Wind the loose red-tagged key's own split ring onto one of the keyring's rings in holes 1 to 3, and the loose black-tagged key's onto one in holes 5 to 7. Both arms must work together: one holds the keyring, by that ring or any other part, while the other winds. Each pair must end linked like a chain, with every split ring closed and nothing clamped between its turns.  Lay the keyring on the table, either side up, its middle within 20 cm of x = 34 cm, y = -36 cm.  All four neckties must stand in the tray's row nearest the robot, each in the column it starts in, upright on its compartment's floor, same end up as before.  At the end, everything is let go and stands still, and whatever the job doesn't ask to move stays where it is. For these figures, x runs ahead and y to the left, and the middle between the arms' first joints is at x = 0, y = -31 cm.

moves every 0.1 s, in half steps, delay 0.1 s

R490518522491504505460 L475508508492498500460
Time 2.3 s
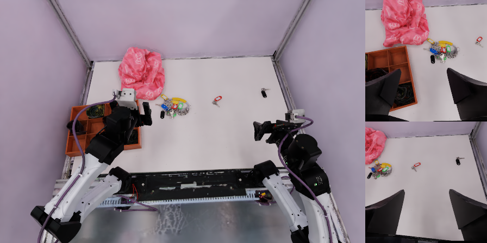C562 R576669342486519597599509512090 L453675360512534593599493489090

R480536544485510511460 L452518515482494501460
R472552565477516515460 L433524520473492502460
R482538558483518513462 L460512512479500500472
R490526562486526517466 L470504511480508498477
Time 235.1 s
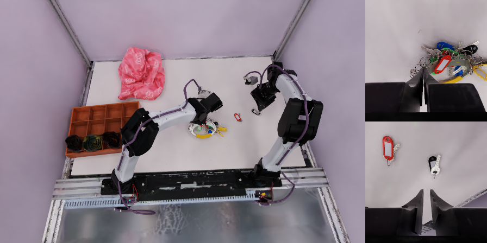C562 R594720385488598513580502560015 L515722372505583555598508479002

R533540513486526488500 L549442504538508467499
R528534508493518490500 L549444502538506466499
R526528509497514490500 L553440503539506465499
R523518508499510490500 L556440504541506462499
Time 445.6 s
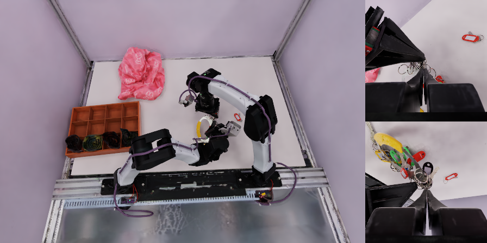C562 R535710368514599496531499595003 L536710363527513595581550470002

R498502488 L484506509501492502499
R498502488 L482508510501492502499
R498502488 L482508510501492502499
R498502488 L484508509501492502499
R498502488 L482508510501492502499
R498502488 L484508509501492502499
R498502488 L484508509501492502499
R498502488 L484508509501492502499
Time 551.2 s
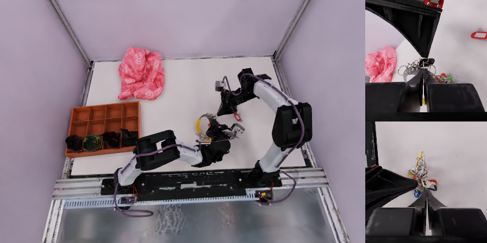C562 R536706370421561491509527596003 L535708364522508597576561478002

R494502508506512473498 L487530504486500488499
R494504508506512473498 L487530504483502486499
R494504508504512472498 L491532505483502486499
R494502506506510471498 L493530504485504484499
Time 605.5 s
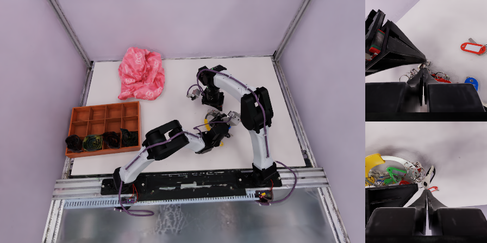C562 R544724386511599496530500595003 L545723382535515592579548462002

L481482518506488498499
L481482518506488498499
L481482518505488496499
L481482518505488496499
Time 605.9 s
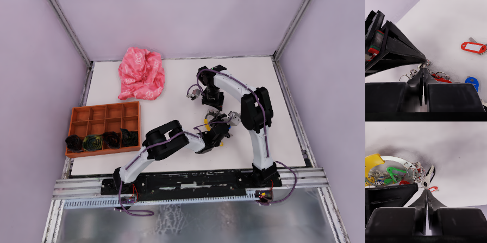C562 R544724386511599496530500595003 L545723382536515592578549462002

L481482518505488496499
L481482518505488496499
L481482518505488496499
L481482518505488496499
L481482518505488494499
L482480518505488494499
L482478518505488494499
L484474517505488494499
L486472517505488494499
L488470516505488494499
L489466518506488494499
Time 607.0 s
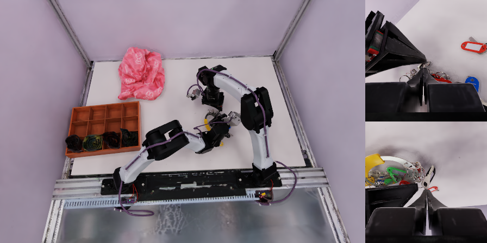C562 R544724386511599496530500595003 L545723382535516592578550462002

L490466516506488492499
L490464516506490492499
L492462515506490492499
L494460514505490490499
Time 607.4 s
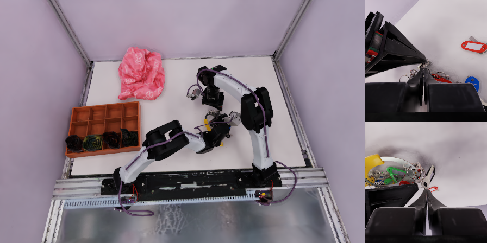C562 R544724386511599496530500595003 L545723382535516592577551462002

L494458514505490490499
L496456514505490490499
L496456514507490489499
L496456514507490488499
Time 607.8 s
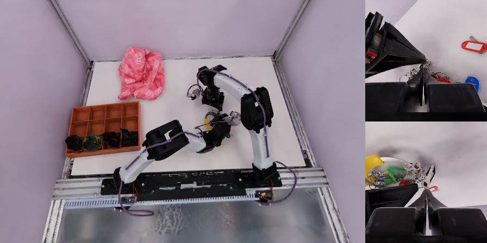C562 R544724386511599496530500595003 L545723382534517592577552462002

L494456514507490488499
L494456514507490488499
L494456514507490488499
L494456514506490486499
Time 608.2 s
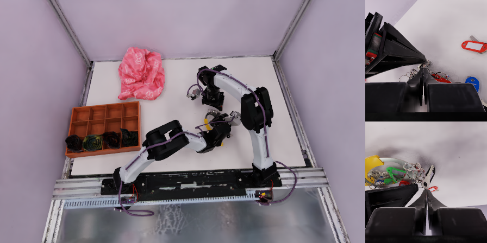C562 R544724386511599496530500595003 L545723382533518593577552462002

L495456512508492485499
L495458512508492485499
L495458512508492485499
L495458512508492485499
L495458512508492485499
L495458512508492485499
L495458512508492485499
L495458512508492485499
L495458512508492485499
L495458512508492485499
R500500500 L500500500500500500499
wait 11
R500500500500500500514
R500500500500500500507
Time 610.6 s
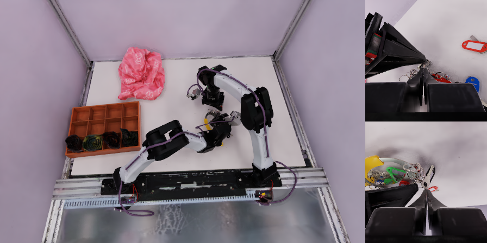C562 R544724386511599496530500595003 L545723382533518593576553463002

R500500500500500500506
R470508505502498512500 L526488496500512487499
R445514506505496522500 L547480490500520481499
R439514506505494522500 L551478489502522479499
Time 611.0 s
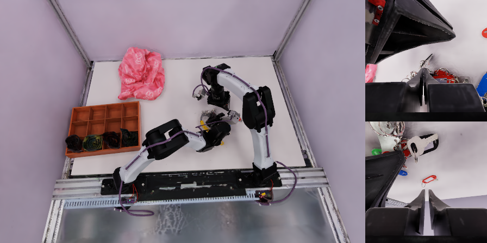C562 R552722385521597493533499595009 L538726384522521595575559470002

R446514508505496522500 L549478489502520480499
R457512509506498519500 L545478490502520480499
R472510511505502515500 L539482492501518483499
R484506509503502510500 L533486492500514487499
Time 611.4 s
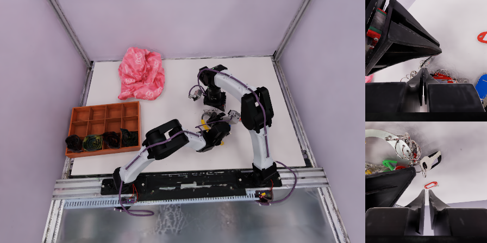C562 R546723386515599496530499595009 L540724384526519595576556468002

R490500503 L525490492500510492499
R496500501 L515494493498506494499
R496498501 L510496493
R497498503 L506496494
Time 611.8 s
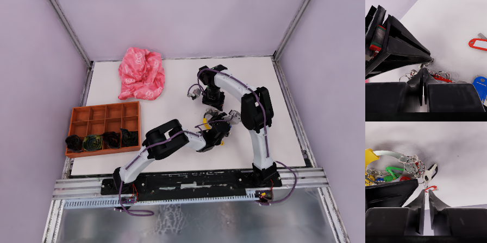C562 R545724386512599496530500595009 L543724383531518593577553464002

R493498504 L503496497
R494498502 L499494498
R494498502 L498494501
R498498499 L499494502
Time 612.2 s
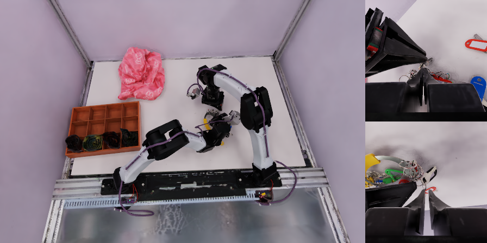C562 R544724387511599497530500595009 L544724383532518593577552464002

L498496501
L499496502
R501496498 L498496501
R501496498 L500496500
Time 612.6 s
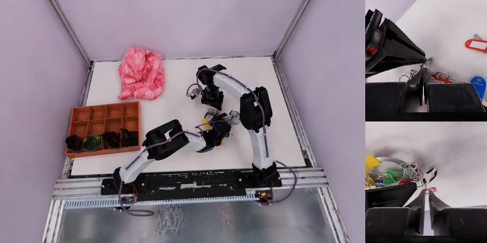C562 R543724387511599497530500595009 L544724383532518593577552464002

R503496497 L498496501
R505498496 L499496502
R505498496 L501496502
R503500497 L501494502
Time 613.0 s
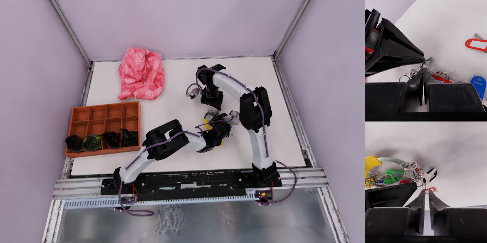C562 R543724387511599496530500595009 L544724383532519593577553463002

L501494502
L501492502
L501492502
L501492502
L501492502
R498500501 L501492502
R494500502 L501492502
R490502503 L501492502
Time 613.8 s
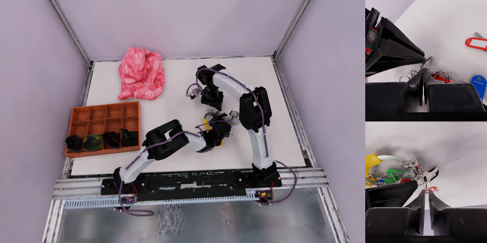C562 R543724387512599496531500595009 L543724382531519593576553463002

R489504504 L501492502
R490504503 L501494502
R492504502 L501494502
R492504502 L500494500
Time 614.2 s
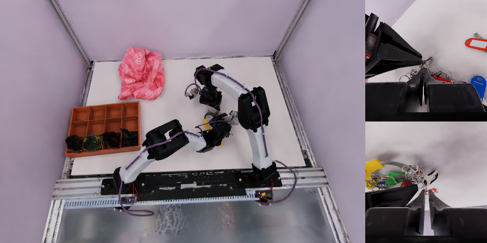C562 R541724387512599496531500595009 L544724383532519593577553463002

R494504502 L500494500
R496504499
R498502499
R498502501
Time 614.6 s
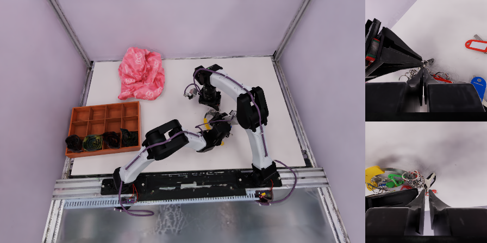C562 R541725387512599496531500595009 L544723383532518593577552463002

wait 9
R500500500
R500498500
R498496501
R498496501
R498494501
R501494498
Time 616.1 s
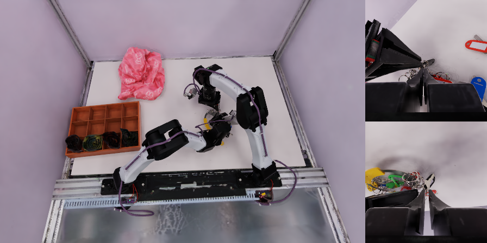C562 R540725388512599497531500595009 L544723383532518593577552463002

R501496498
R503496497
R503496497
R503498497
R501498498
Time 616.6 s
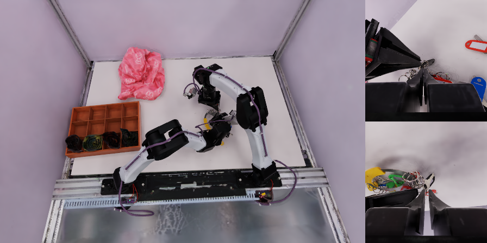C562 R540724388512599496531500595009 L544723383532518593577552463002

hold
hold
hold
hold
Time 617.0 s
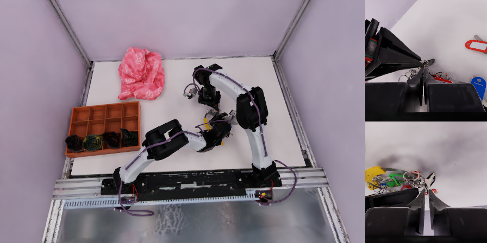C562 R540724387512599496531500595009 L544723383532518593577552463002

hold
hold
R500500500500500500491
R500500500500500500491
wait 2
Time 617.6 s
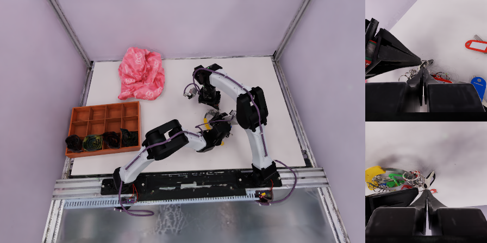C562 R540724388512599496531500595002 L544723383532518593577552463002

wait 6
R502500499
R504500499 L498500501
R505502496
R505502496
R507502496 L498498501
R509502495 L498496501
R511504495 L496496501
R510504493 L496496501
R513504494 L496494501
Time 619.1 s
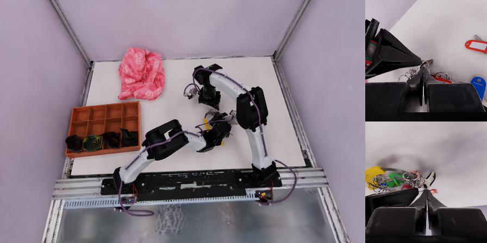C562 R540725387512599496531500595002 L544723382532519593577553463002

R513502494 L495492504
R513500496 L494490506
R513498494 L494488506
R513498494 L494486506
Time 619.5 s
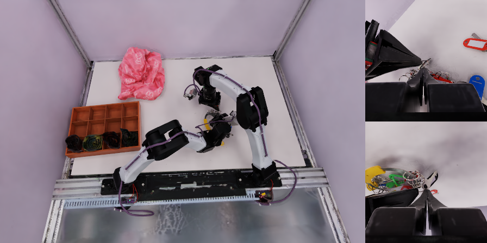C562 R541725387512599495531500595002 L544724382533519593576553462002

R513498494 L492486507
R515498493 L492484507
R516498491 L492484507
R517498493 L495482506
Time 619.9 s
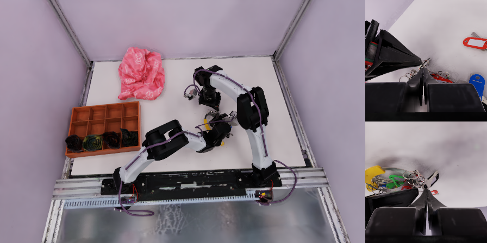C562 R540726386512599496531500595002 L544724382533520592576553462002

R517496493 L497482505
R517496493 L497482505
R517496493 L497482505
R517498495 L497484505
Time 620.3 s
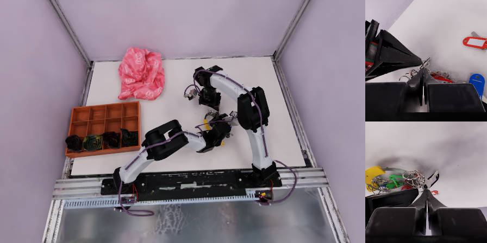C562 R540725386511599497531500595002 L544724382533520592575553461002

R515498495 L497484505
R515500495 L497488505
R515504495 L497490505
R515504495 L497492505
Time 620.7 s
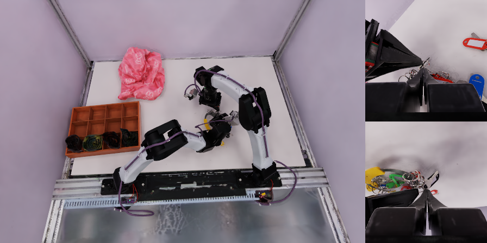C562 R541725386510599498530499595002 L544723382533520592575553461002

R513504496 L497492505
R511504496 L497492505
R511504496 L495492506
R511504496 L495492506
R511504495 L497492505
R511502495 L497492505
R511502495 L497492503
R509502495 L495492506
R510502497 L495492506
R510502497 L497492503
R510502497 L497492503
R509502495 L497492503
R511502496 L497492503504498501499
R511504495 L497492503506498505499
R513504494 L497492503506498506499
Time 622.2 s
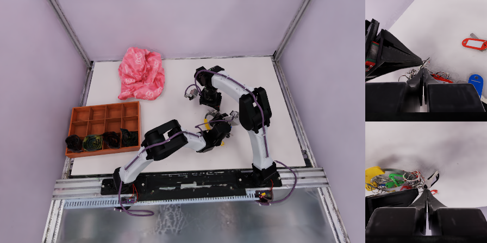C562 R541725386510599498530499595002 L544723381534520592576553461002

R513506494 L497492503505498509499
R513508494 L495494504505496511499
R513508494495500497498 L495494504506496513499
R513508494495502497498 L495494504507496515499
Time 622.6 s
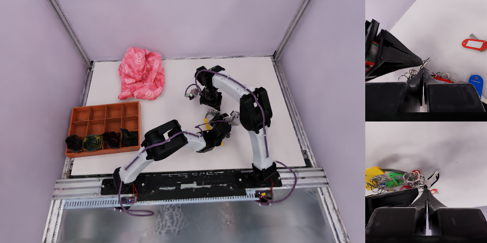C562 R541724386510600498530499595002 L544723381534519592574554461002

R513510494495502497498 L495492504507496515499
R513510494494502495498 L494492506507496517499
R515510493496500495499 L494492506507494517499
R515512493496500495498 L494492506507494517499
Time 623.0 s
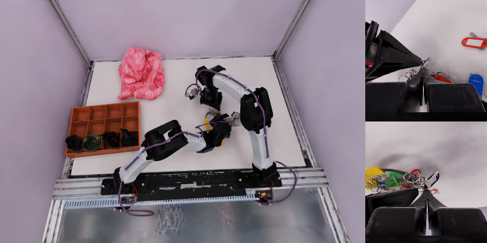C562 R541724386508600498530500595002 L544722381534519592572558461002

R517512493496500493498 L494492506507494517499
R515512495496500493498 L492492509507492515499
R515514495494500494498 L492492509506492513499
R515514495494500494498 L493494511505492511499
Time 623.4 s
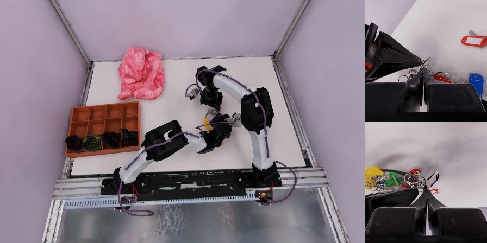C562 R541724386508600498530499595002 L545722381535519592570560461002

R515514495494500494498 L493494511503492510499
R515514495496502493498 L493494511504492507499
R515514495494502494498 L492494509504492505499
R515516495494502494499 L492496509503492503499
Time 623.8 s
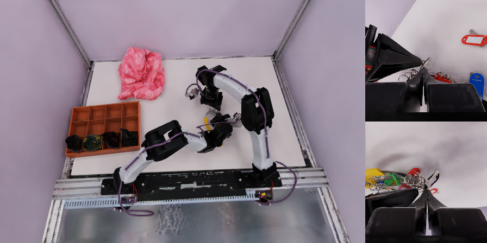C562 R541723386508600499530499595002 L545722381534520592567563462002

R515520493493502492499 L492498507502492501499
R515520493493502492499 L492500507502494499499
R515522493493502492498 L492500507501494498499
R515522493493502492499 L491500505501494498499
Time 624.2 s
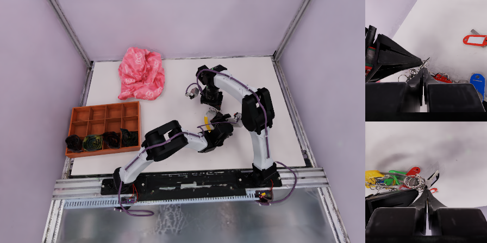C562 R541723386507600499530498595002 L545721381533520592567564462002

R515522493493502492498 L493500504501494498499
R515522493493502492499 L493500504501494498499
R515522493491502492498 L493500504501494498499
R514522491491502492499 L493500504
R516522491491502492499 L493500504
R516522491491502490498 L493500504
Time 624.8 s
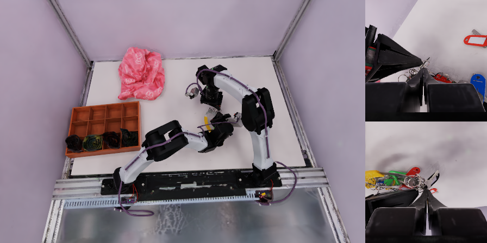C562 R541723386507600500530498595002 L545721381532520593567564463002

R516522491491502490499 L492500502
R516522491491502490499 L494500502
R516522491491502490499 L494500502
R516522491491502490498 L494500502
R516522491491502490499 L494500502
R516522491491502490498 L494500502
R516522491491502490499 L494500502
R516522491491502490499 L494500502
R516520491491502490499 L494500502501498504499
R516520491491502490499 L496500501503498510499
R516520491491502490499 L496500501504498513499
R516518491491502490499 L496500501506498519499
R516518491491502490498 L498500501507498523499
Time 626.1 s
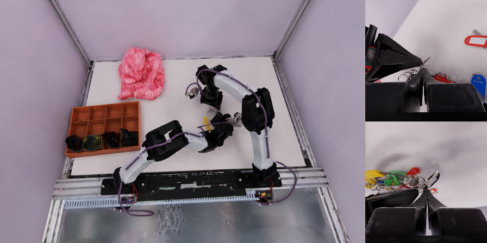C562 R541723387507600500530498595002 L544721382531519593567565464002

R517518488491502490499 L499500498508498525499
R519518486489502491499 L499500498508500527499
R518518484488502489498 L501500496508500527499
R520516483488502489498 L502500493507500529499
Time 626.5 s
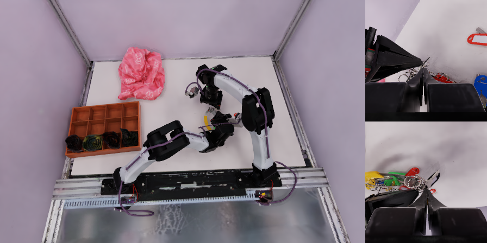C562 R541722387506600501530497595002 L544721382530518594563570466002

R520516483488502489498 L502500493507500529499
R520516483488502489499 L502500493507500529499
R520514483488502489499 L502500493507502531499
R520514483488502489499 L500498494506502527499
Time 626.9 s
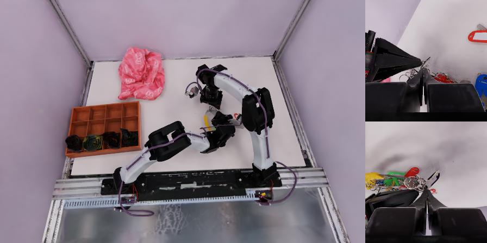C562 R541722387506600501530497595002 L545722382528518594558576469002

R519516482488502489499 L500498494505502522499
R519516482488502489499 L500498494503500518499
R519516482488502489499 L502498493503500516499
R519516482488502489498 L502498493502500514499
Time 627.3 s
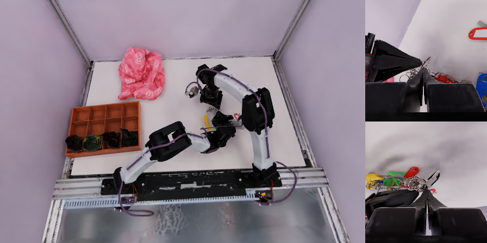C562 R541722387506600501530497595002 L545722382527517595555578470002

R519516482488502489499 L500498494502500514499
R519516482488502489499 L500498494502502512499
R519516482488502489499 L500500494501500510499
R519518482488502487499 L500500494500500506499
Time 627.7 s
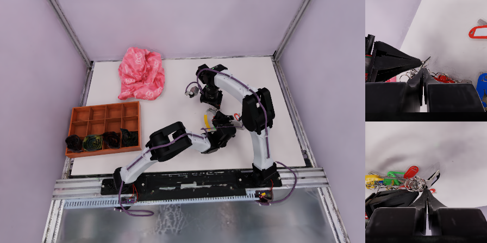C562 R541722387506600502530497595002 L545721382527517595551580470002

R519518482488502489499 L500500494
R520520483488502489499 L499500496
R518520484488502489499
R518520484488502489499
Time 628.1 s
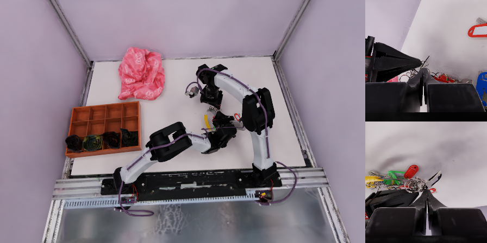C562 R541722387506600501530497595002 L545721382527518595549582471002

R517520487488502489499 L499502496
R517520487488502489499
R517520487488502489499
R517520488491502490499
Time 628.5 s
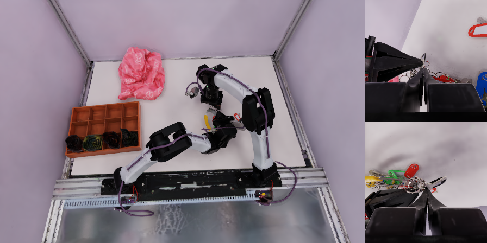C562 R541722387507600500530498595002 L545721382527518595549582471002

R515520489491502490499
R515520489491502490499
R515520489491502490499
R515520489491502490499
R515520489491502490499
R515520489491502490499
R515520489491502490499
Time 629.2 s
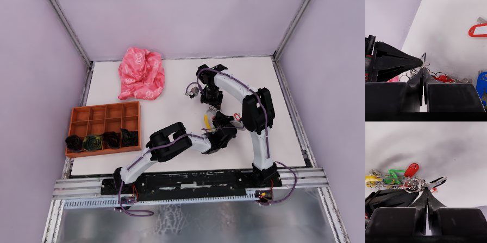C562 R541722386507600500530498595002 L545721382526517595550582471002

R515520489491502490499
R515520489491502490499
R515520489491502490499
R515520489491502490499
R515520489491502490499
R515520489491502490499
R515520489491502490499
R516520491491502490499
R515520489491502490499
R515520489491502490499
R515520489491502490499
R512518492491502490499
R510514493491502490498
R505508496491502490499
R499504498491502490499
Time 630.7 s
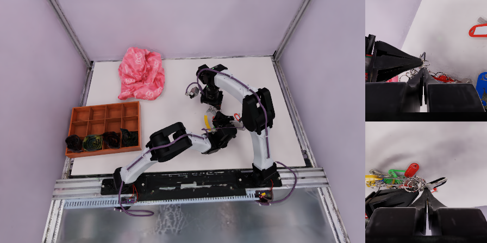C562 R541722386507600500530498595002 L545721382526517595551581471002

R496500499491502490499
R494498502493502492499 L500504500
R494502502496502493499 L500506500
R494504502498502494499 L500510500
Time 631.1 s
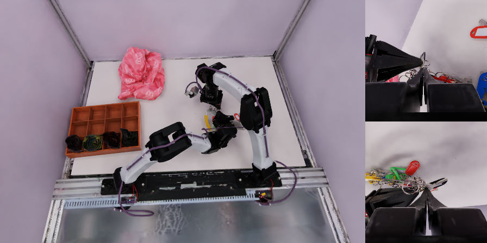C562 R541721386509600496530501596002 L545720382526517595551581472002

R494506502 L502512499
R494506502 L500512500
R494506502 L500512500
R494506502 L500510500
R494506502 L502510499
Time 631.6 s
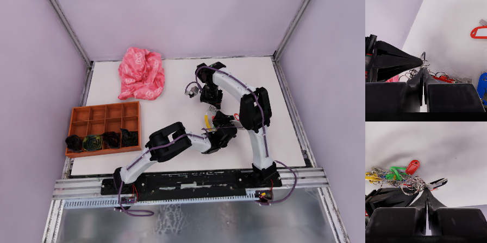C562 R541721386510599496530501595002 L544720382526517595551581472002

R496506501 L502508499
R496502501 L502506499
R499502502 L502506501
L502506501
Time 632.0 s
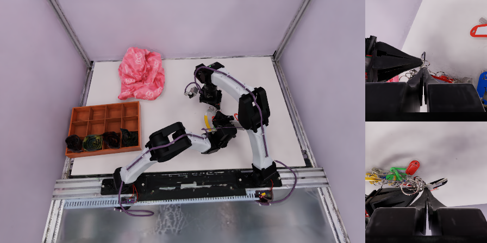C562 R541721386511599496530501595002 L544720382526517595551581472002

L502506501
L504506499
L502506499
L502506501
L502504499
L502506499
L502504499
L502504499
R498502501501500502514 L502504499
R498502501501500502514 L502504499
R496500501501500502513 L502504499
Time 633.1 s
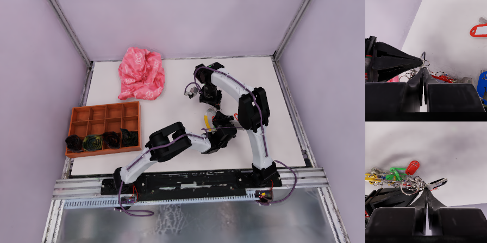C562 R542721387514599496530499595014 L543721382525517595551582472002

R491500499 L508504498
R489496497500500506500 L519506488498508499499
R486492496500500508500 L523506485498510499499
R489492497500500506500 L521506485498510499499
